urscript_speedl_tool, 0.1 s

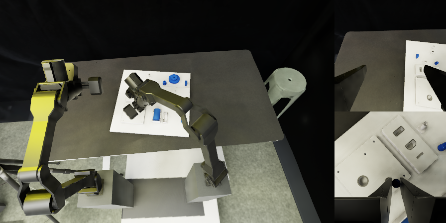R -131 807 460, -26 92 28, 71 -1 70, 9. L -330 600 443, -5 66 75, 100 1 6, 86. Camera 865, 0 88 47, 100 0 0

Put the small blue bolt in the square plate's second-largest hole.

speedl(in_tool([-0.001, -0.019, 0.010, 0.06, -0.01, -0.07]), a=5) # right
rq_move(255) # right
speedl(in_tool([0.000, 0.000, 0.000, 0.00, 0.00, 0.00]), a=5) # left
rq_move(0) # left
